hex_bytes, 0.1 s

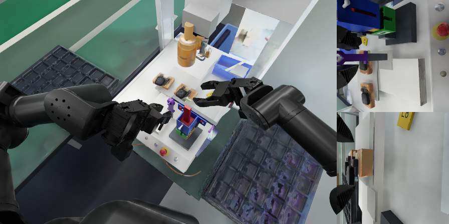R 124 618 387, -66 63 40, -52 0 -86, 68. L -15 536 262, 40 75 52, -78 -1 62, 26. Camera 711, 0 90 44, 100 0 0

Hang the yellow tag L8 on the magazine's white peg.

8008008008008008004437F98047FE800800800B5E
